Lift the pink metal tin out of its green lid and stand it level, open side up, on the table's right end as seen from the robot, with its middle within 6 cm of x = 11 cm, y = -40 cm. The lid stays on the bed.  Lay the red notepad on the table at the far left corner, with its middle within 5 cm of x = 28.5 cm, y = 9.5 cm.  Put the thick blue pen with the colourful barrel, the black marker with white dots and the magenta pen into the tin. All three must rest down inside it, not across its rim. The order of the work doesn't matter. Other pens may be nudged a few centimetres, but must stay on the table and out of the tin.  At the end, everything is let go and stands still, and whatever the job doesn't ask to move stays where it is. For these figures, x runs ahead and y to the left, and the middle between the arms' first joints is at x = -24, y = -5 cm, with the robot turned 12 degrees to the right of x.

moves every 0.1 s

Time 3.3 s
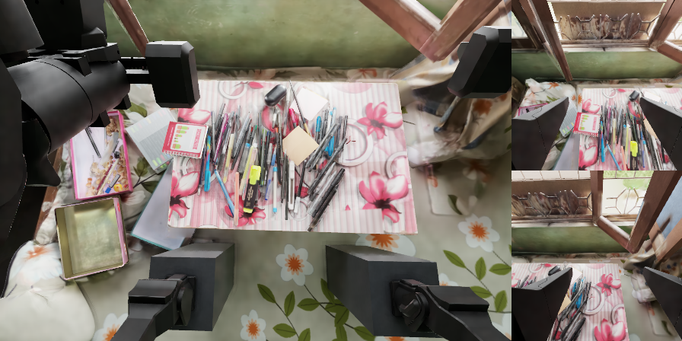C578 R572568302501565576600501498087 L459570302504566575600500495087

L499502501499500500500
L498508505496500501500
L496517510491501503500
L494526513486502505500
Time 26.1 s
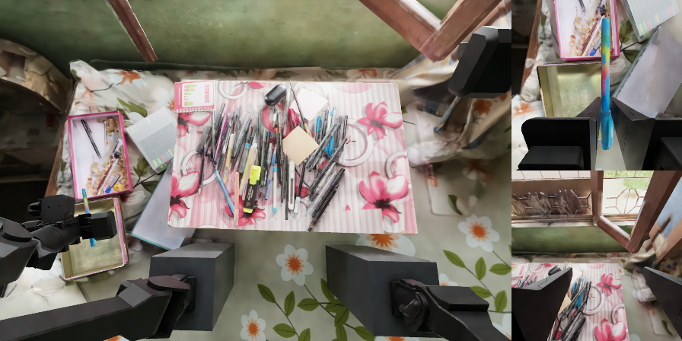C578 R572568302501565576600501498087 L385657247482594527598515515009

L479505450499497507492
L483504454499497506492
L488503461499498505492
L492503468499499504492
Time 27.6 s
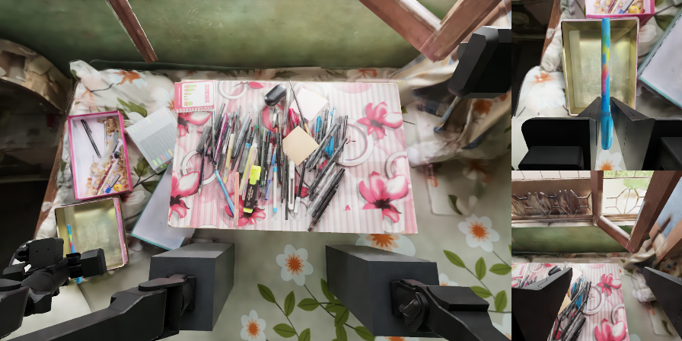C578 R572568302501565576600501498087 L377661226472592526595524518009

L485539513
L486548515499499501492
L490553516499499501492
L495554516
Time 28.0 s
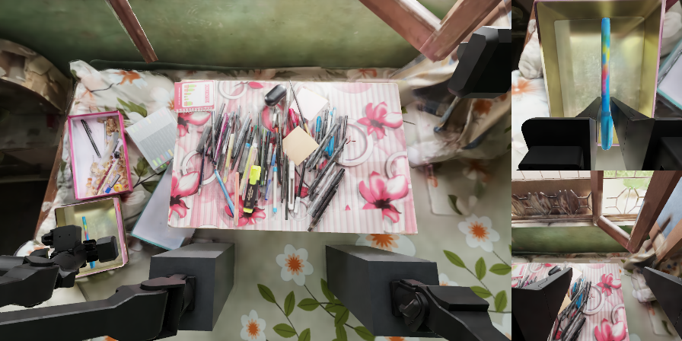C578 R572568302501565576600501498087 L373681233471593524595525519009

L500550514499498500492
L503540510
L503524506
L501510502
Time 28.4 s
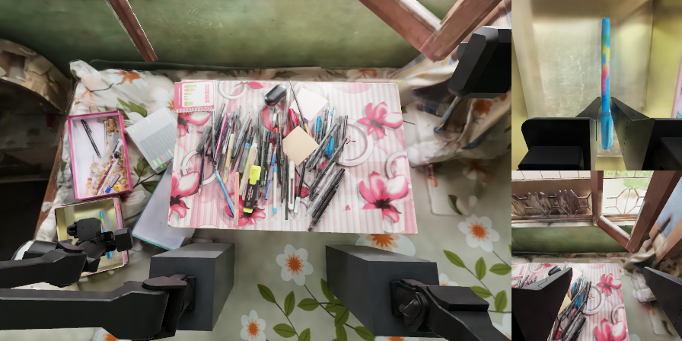C578 R572568302501565576600501498087 L374695236471593522595525520009

L500502500
hold
hold
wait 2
L499500500499500501514
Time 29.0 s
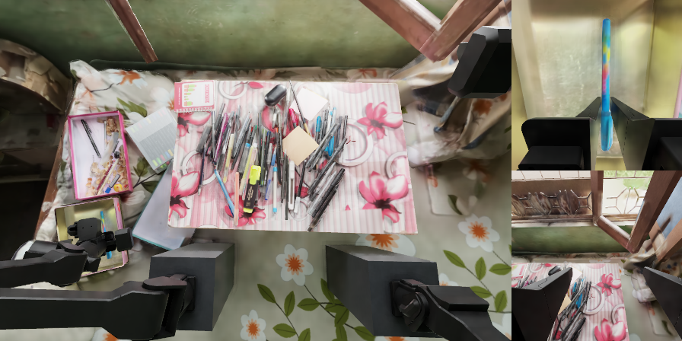C578 R572568302501565576600501498087 L374695236470593522595526520009

L499500500499500501514
L500500500500500500513
hold
hold
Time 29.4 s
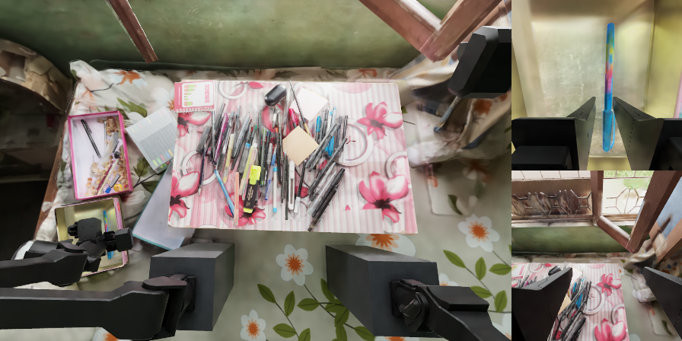C578 R572568302501565576600501498087 L374695236470593522595526520021

hold
hold
hold
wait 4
L499496500
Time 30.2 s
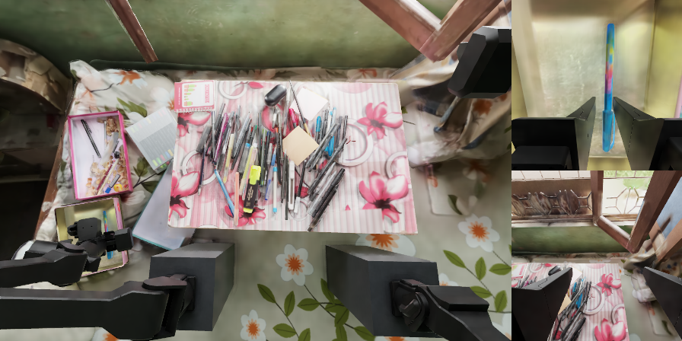C578 R572568302501565576600501498087 L374695236470593522595526520021

L497485500
L496471499
L497459498
L499453497
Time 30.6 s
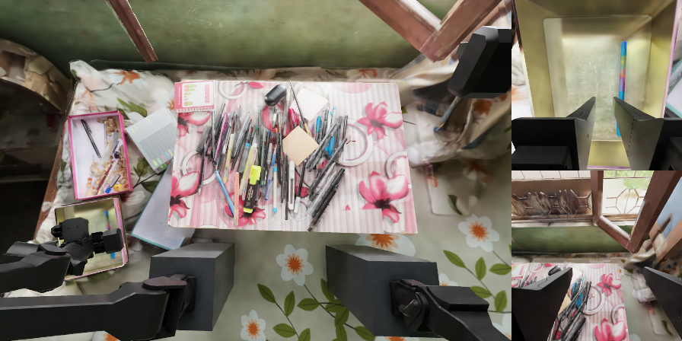C578 R572568302501565576600501498087 L372683236470593522594526520021

L503453496
L505458496
L507467497
L505479498
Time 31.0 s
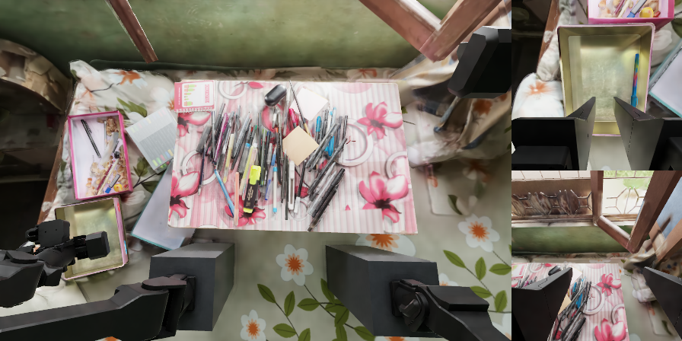C578 R572568302501565576600501498087 L373668234470593522594526520021

L503491499
L502498500
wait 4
L501500502
L503500510500501499500
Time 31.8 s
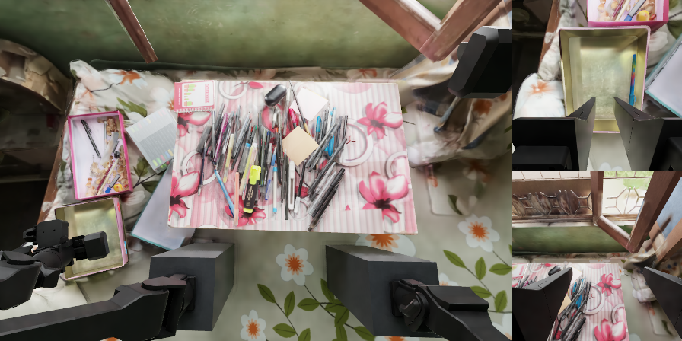C578 R572568302501565576600501498087 L374666235470593522595526520021

L505498520500502498500
L508497531501503497500
L513496539502504495500
L519495547502505494500
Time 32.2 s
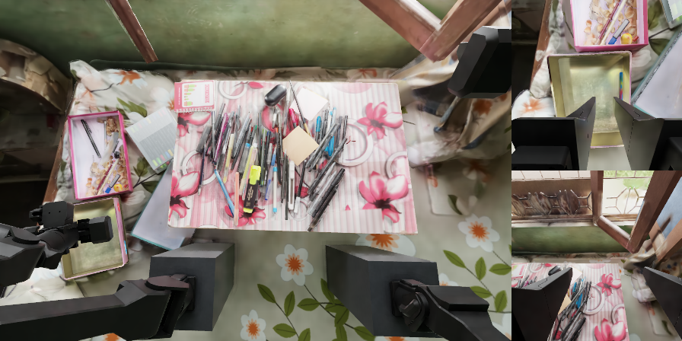C578 R572568302501565576600501498087 L378665248476594524597521515021

L524494553501505494500
L531493557500505494500
L539492558499506493500
L547491557499506493500
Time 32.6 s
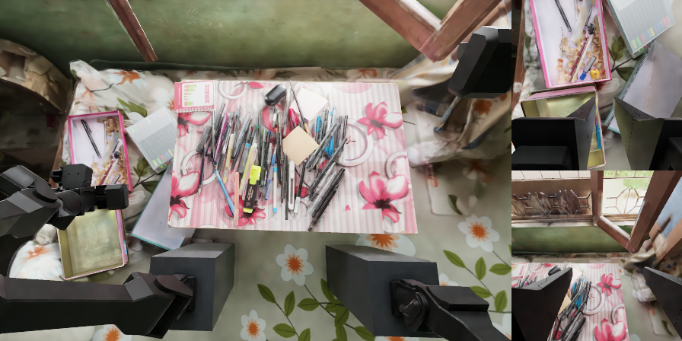C578 R572568302501565576600501498087 L391662269486596525599512507021

L553490555498506493500
L560489552498506494500
L566489547497507494500
L570489540496507495500
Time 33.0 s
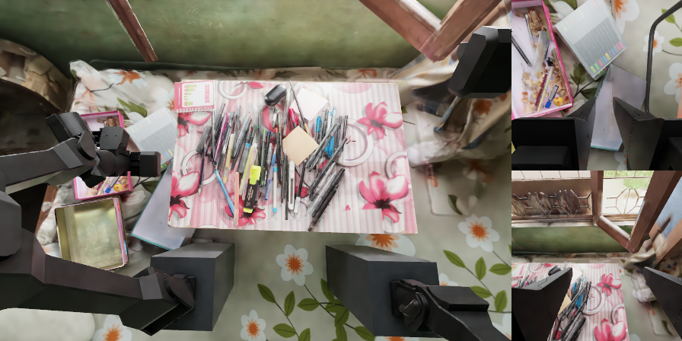C578 R572568302501565576600501498087 L416658288496598521600504498021

L571488533496506496500
L571487525496506497500
L570488518496506497500
L567488511496505498500
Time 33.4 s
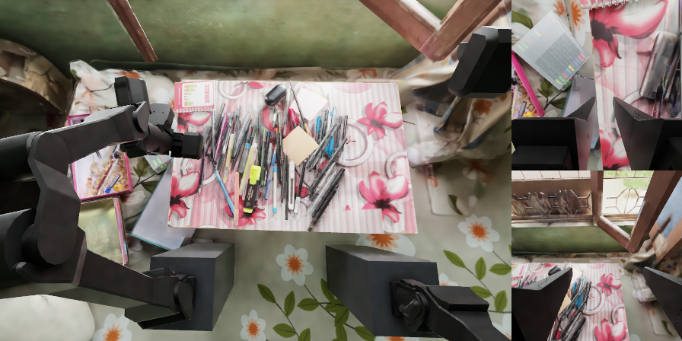C578 R572568302501565576600501498087 L443653297501599515599500489021

L561489505496505499500
L554490501497504500500
L545491498498503500500
L537492497498503500500
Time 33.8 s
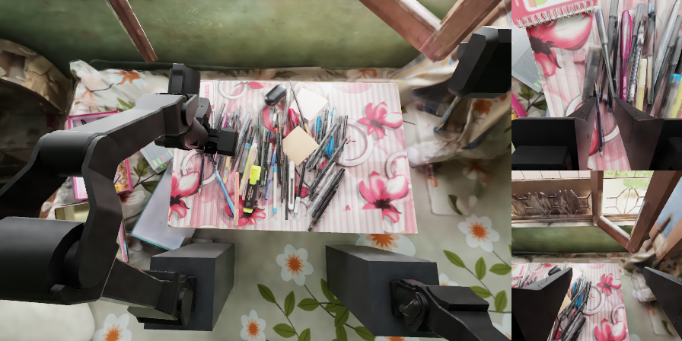C578 R572568302501565576600501498087 L463650297502599511599500484021

L527494497
L515497499
L506499500
hold
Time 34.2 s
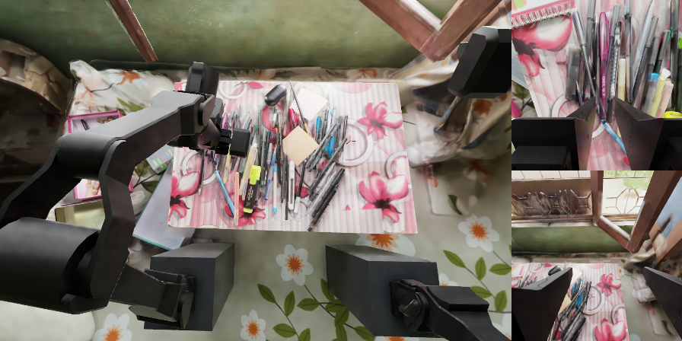C578 R572568302501565576600501498087 L469648296502599510599500483021

hold
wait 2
L501502505498501500494
L501503508497501500494
L501504509496500500500
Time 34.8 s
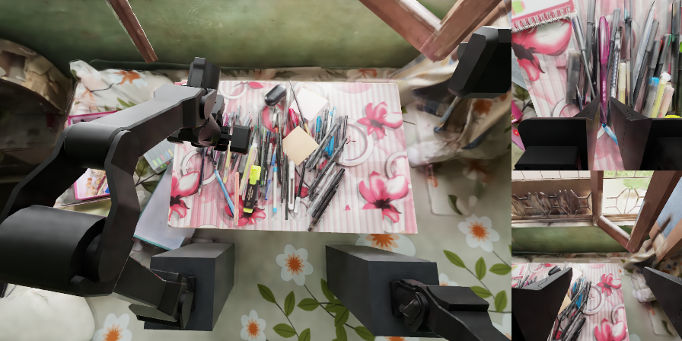C578 R572568302501565576600502498087 L469649298501600508598500482014

L501505508496500501500
L501505507496500501500
L501504505
L500504503
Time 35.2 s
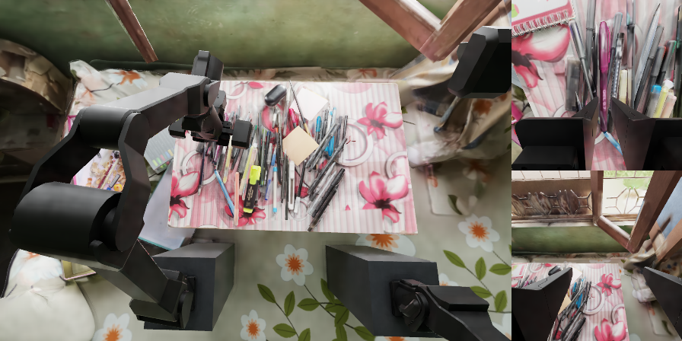C578 R572568302501565576600502498087 L469651301501600503598500482014

L500505502499500500500
L501506502
L500506501
L500506500498500500500
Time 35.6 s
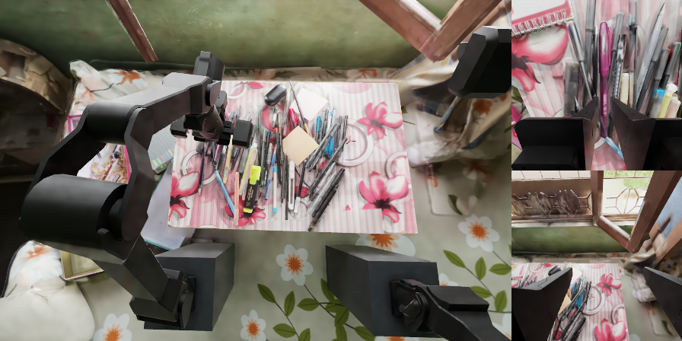C578 R572568302501565576600502498087 L469653302500600502598500482014

L500505501
L500504502
L500505502
L501505501
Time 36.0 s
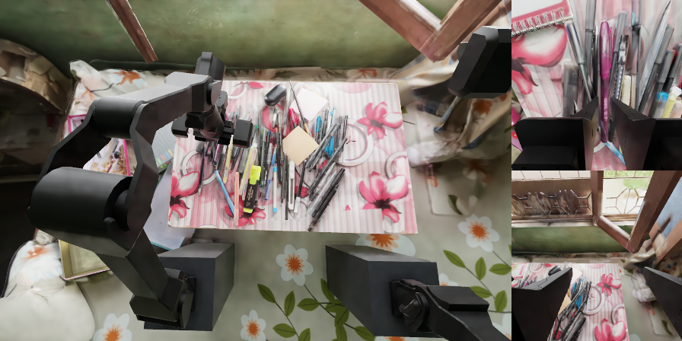C578 R572568302501565576600502498087 L469654302500600501598500482014

L501505501
L500505501499500500500
L500505500
L500505501
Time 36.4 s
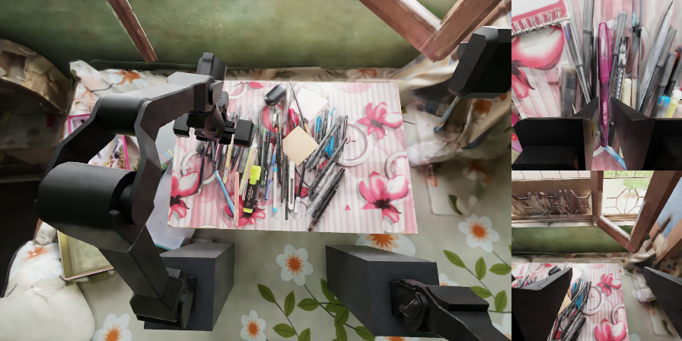C578 R572568302501565576600502498087 L470656303501600501598500482014

L500505500
hold
hold
hold
hold
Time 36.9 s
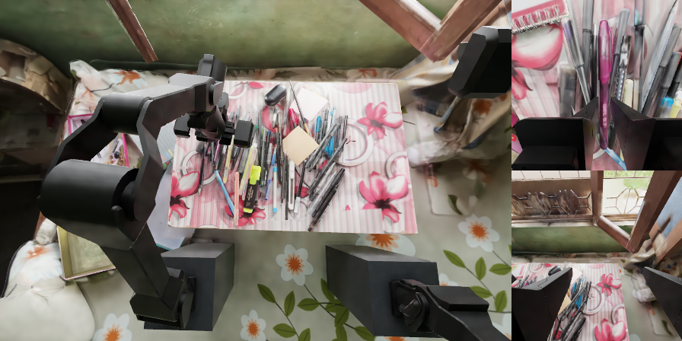C578 R572568302501565576600502498087 L470657303500600500598500482014

L500500500499500500486
L500500501499500500486
L500500500499500500493
L500500500500500500493
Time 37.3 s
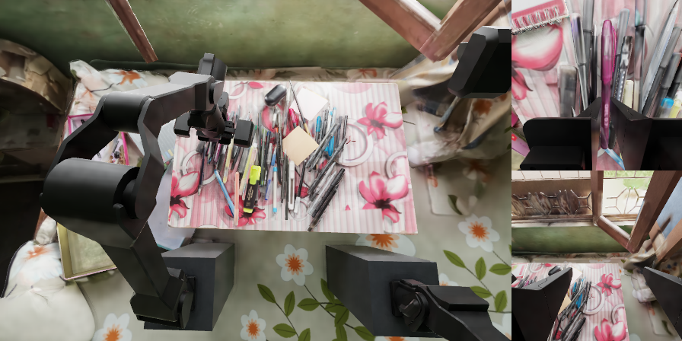C578 R572568302501565576600502498087 L470657303500600500598500482007

L500500500500500500493
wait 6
L500488501
L500464501
L500456500
L500474499
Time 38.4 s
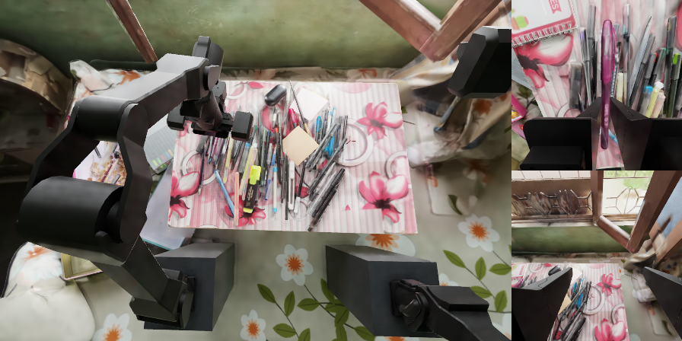C578 R572568302501565576600502498087 L470645303500600499598500482007

L500494500
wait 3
L497500501
L489502502501499500493
L478505503502498499493
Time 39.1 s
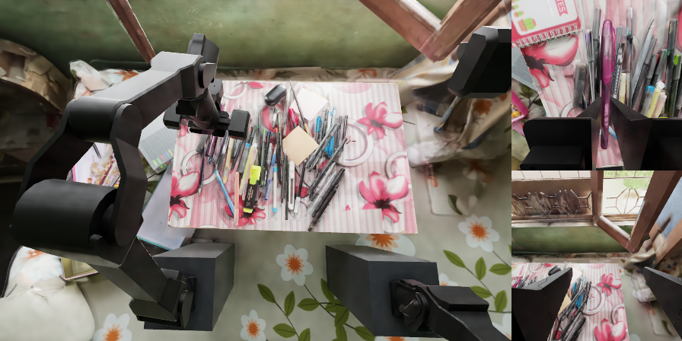C578 R572568302501565576600502498087 L467645304500600500599500483007

L467507502502497499493
L457509502503497499493
L449510500504496499493
L440512496504496499493
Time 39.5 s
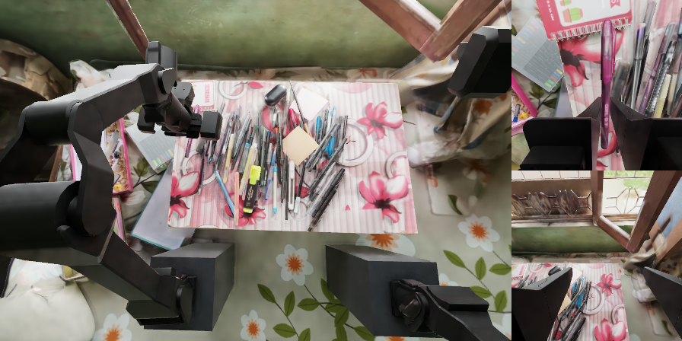C578 R572568302501565576600502498087 L449649304502600505599498488007

L434513491505495500493
L428514485506495501493
L426514478506495502493
L425514469506494503493
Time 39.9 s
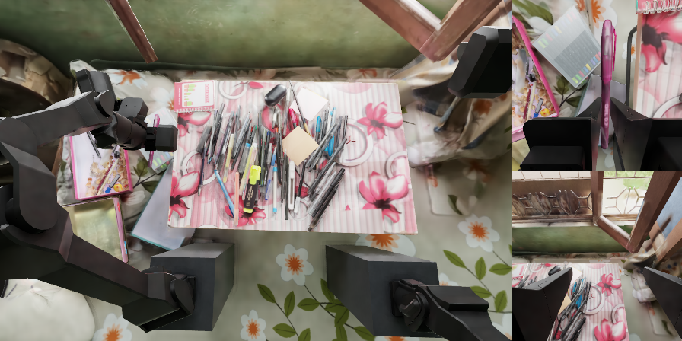C578 R572568302501565576600502498087 L421654298501599513600500495007

L426514461506494504493
L429513453506494505493
L434512447505494506493
L441512441504494506493
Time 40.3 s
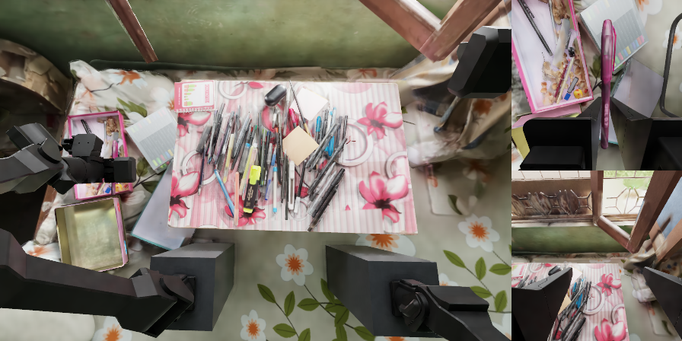C578 R572568302501565576600502498087 L394660279493598521600506505007

L447510438504494507493
L456509437503494508493
L463508436501494508494
L471507438500495508493
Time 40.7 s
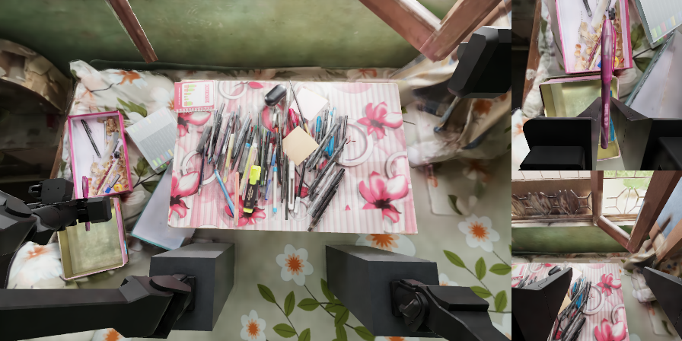C578 R572568302501565576600502498087 L377663255482595524598515513007

L478506442500495507493
L484505448499496507494
L489504455499496506494
L494503464499497504494
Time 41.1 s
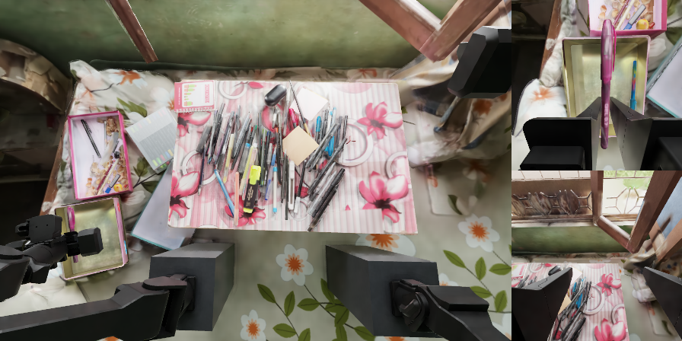C578 R572568302501565576600502498087 L371665237473594523595523518007

L496502474499498503494
L499501485
L500501494
hold
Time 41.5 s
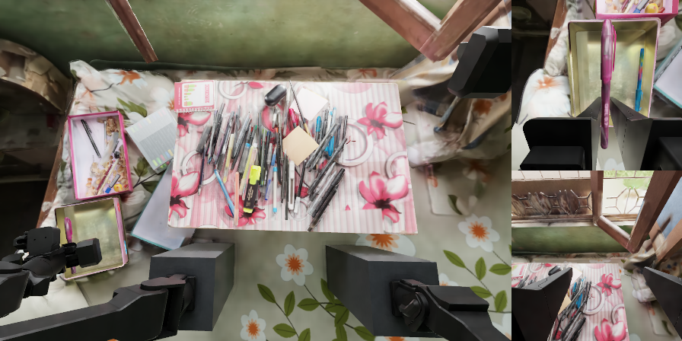C578 R572568302501565576600502498087 L370665230470593522594526520007

hold
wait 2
L498505501
L493520505
L490539507
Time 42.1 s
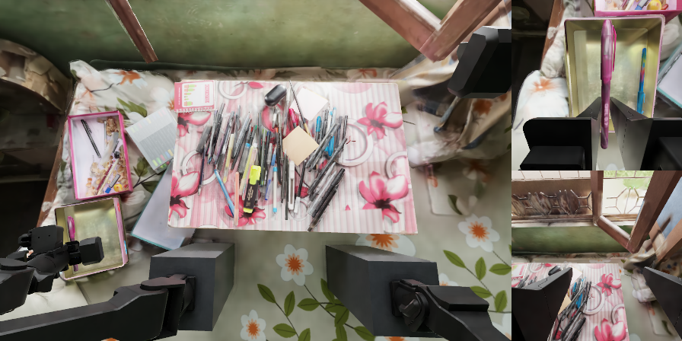C578 R572568302501565576600502498087 L369670232470593522595526519007

L490553510
L494557510
L498551508
L501534505
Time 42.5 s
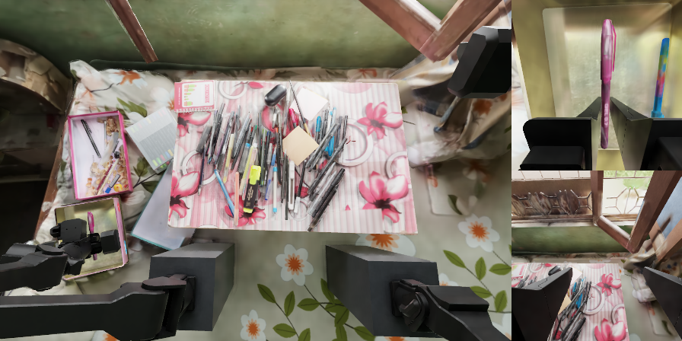C578 R572568302501565576600502498087 L367689235470593522595526519007

L501514502
L500503500
hold
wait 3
L500500500500500500516
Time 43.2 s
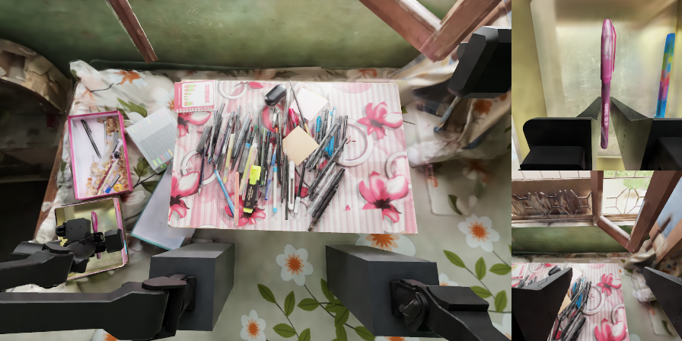C578 R572568302500565576600502498087 L368693235470593522595526519007

L501501500500500500516
L500501500500500500514
hold
hold
